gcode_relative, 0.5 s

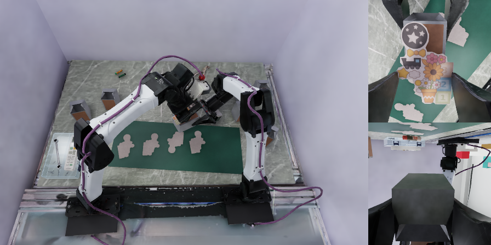R 314 -95 127, -35 75 -56, -91 -42 1, 63. L 293 -51 217, 23 -47 -85, -90 -43 -1, 73. Camera -160 24 952, 48 -9 -87, -8 -100 6

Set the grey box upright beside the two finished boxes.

T1 G91 G1 X-0.1 Y-0.2 Z-0.3 A-0.2 B-0.2 C0.1 S51.7
T2 G91 G1 X6.4 Y-12.1 Z-19.0 A0.0 B0.0 C0.0 S67.2
